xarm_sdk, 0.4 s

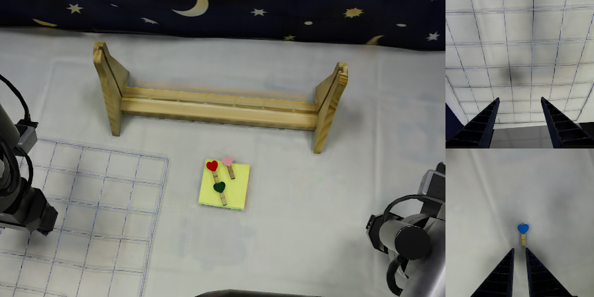R 295 -251 42, 32 -12 -94, -34 -94 0, 20. L 263 320 89, -8 1 -100, -11 -99 0, 65. Camera 137 14 876, 33 2 -94, 7 -100 0
right.set_servo_cartesian([295.1, -251.4, 42.0, 179.9, -20.0, -20.0])
right.set_gripper_position(161)
left.set_servo_cartesian([263.5, 319.8, 89.2, -179.9, 4.8, -6.2])
left.set_gripper_position(535)

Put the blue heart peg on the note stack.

right.set_servo_cartesian([296.7, -257.0, 35.5, 180.2, -19.9, -21.1])
right.set_gripper_position(169)
left.set_servo_cartesian([263.4, 319.9, 89.1, -179.9, 4.9, -6.2])
left.set_gripper_position(541)
